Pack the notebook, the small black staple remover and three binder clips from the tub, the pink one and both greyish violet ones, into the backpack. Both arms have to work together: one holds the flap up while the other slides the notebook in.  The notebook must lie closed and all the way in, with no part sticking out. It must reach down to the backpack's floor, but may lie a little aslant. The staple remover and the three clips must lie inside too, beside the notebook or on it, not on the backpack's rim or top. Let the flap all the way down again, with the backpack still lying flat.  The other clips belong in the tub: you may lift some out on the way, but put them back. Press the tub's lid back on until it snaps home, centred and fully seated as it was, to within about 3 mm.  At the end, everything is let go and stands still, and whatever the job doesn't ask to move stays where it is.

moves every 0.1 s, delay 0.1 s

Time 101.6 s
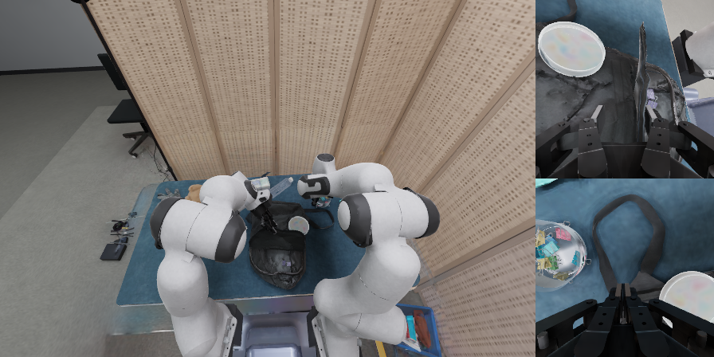C550 R556747407499600498463497407001e569617315 L503743368553575461494458409044e459615305

R505508536501506500499
R505508523500504500499
R504505521500504499499
R503503526500506499499
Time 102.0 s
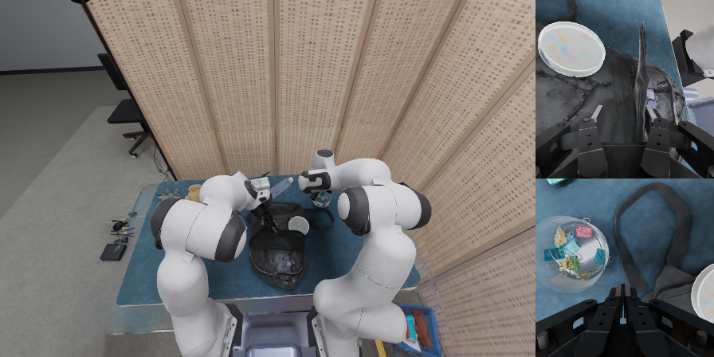C550 R558750417499600499457498410001e571622322 L503743368553575461494458409044e459615305

R505507533500506499499
R505507524500504500499
R502502517500503499499
R501500515500504499499
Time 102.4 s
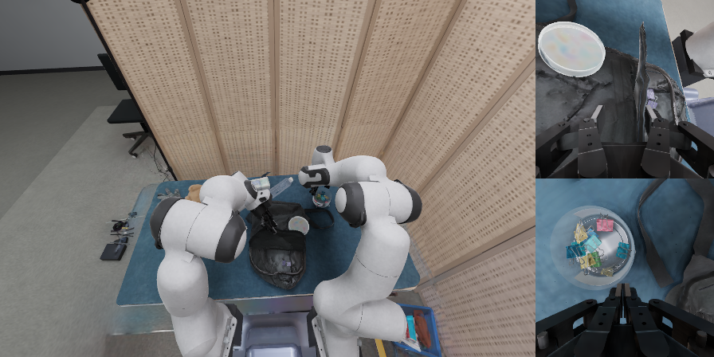C550 R560753427500600499451499413001e572628329 L503743368553575461494458409044e459615305

R502502517500504500499
R502504514
R502501511500502500499
R500499509
